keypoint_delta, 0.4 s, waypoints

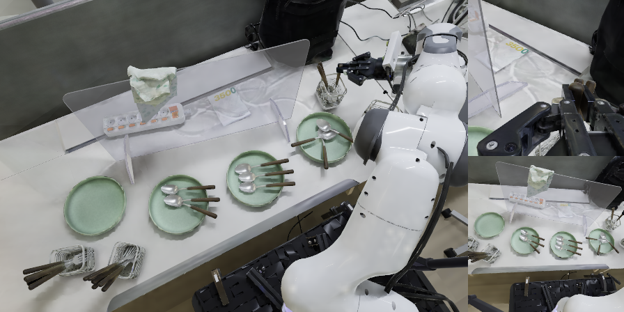R 371 835 676, -84 41 36, 39 0 92, 15. Camera 1039, 0 92 38, 100 0 0

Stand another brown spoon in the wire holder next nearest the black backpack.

R500500500504500510496500490
